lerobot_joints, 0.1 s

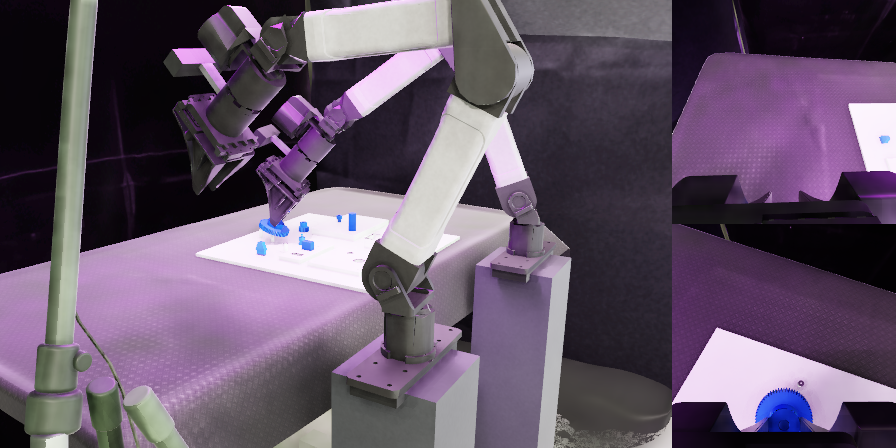R joints 20 112 75 -11 0 0, 452 -86 55, 63 22 -74, 33 -94 0, 30. L joints 5 65 59 -36 4 3, 311 266 199, 75 -1 -67, 0 -100 1, 28. Camera -328 951 382, 51 -82 -25, -85 -53 0
{"right_j1.pos": 20.3, "right_j2.pos": 111.9, "right_j3.pos": 75.2, "right_j4.pos": -11.3, "right_j5.pos": 0.4, "right_j6.pos": 0.3, "right_grip.pos": 41, "left_j1.pos": 4.6, "left_j2.pos": 65.4, "left_j3.pos": 59.5, "left_j4.pos": -36.0, "left_j5.pos": 3.9, "left_j6.pos": 2.7, "left_grip.pos": 38}

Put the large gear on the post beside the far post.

{"right_j1.pos": 20.3, "right_j2.pos": 112.7, "right_j3.pos": 75.4, "right_j4.pos": -11.0, "right_j5.pos": 0.3, "right_j6.pos": 0.6, "right_grip.pos": 27, "left_j1.pos": 4.6, "left_j2.pos": 65.4, "left_j3.pos": 59.5, "left_j4.pos": -36.0, "left_j5.pos": 3.9, "left_j6.pos": 2.7, "left_grip.pos": 37}
